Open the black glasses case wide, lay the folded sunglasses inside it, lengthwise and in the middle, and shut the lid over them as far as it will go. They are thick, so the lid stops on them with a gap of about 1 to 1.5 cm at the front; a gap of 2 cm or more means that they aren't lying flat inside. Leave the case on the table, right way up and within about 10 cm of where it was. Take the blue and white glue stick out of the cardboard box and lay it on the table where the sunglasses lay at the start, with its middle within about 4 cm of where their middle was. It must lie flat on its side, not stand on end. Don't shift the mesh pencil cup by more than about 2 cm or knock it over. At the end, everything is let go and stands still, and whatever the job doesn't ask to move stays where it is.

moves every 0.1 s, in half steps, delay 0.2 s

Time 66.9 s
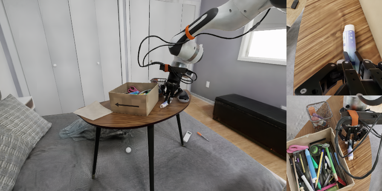C518 R530572436466586463419493558015e613465369

R500500500500500500518
R500500500500500500518
R500500500500500500518
R500500500500500500509
hold
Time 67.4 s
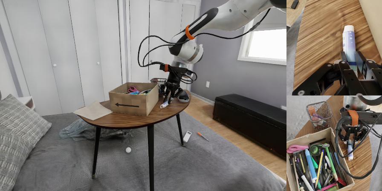C518 R530572436465586463419493558028e613465369

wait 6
R508462504500500500506
R514424507500500500506
R521388510499500498511
R527366511497500499506
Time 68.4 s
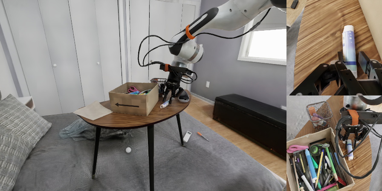C518 R530571436465586463419492558037e613465368

R523398509498502497505
R516442506497502495500
R510482500496502493500
R506504501494502492500
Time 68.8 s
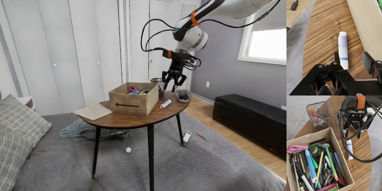C518 R533554438463586464419489558046e617461364

R504508502494502492500
R504508502496502493500
R503508505496500493500
R503506508
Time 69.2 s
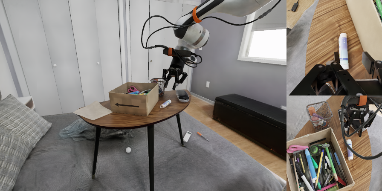C518 R533552437464586463419490558046e617460363

R498502508
R497500507
R497498502
hold
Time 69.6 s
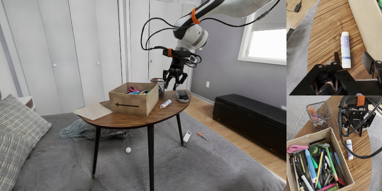C518 R534553438465586462419493558046e617461364

hold
hold
hold
hold
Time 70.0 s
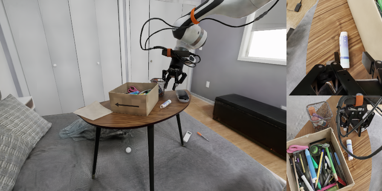C518 R533553438466586462419494558046e616462365

hold
hold
hold
hold
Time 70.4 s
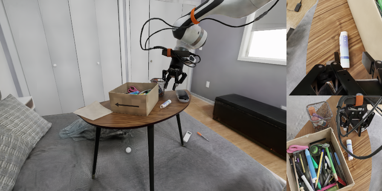C518 R533553438466586462419494558046e616462365

hold
hold
hold
hold
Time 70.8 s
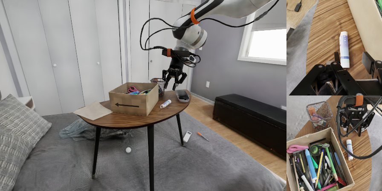C518 R533553438466586462419494558046e616462365

hold
hold
hold
hold
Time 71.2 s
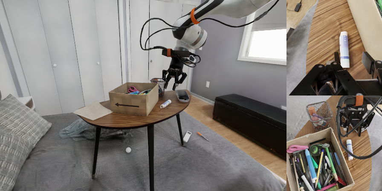C518 R533553438466586462419494558046e616462365

done
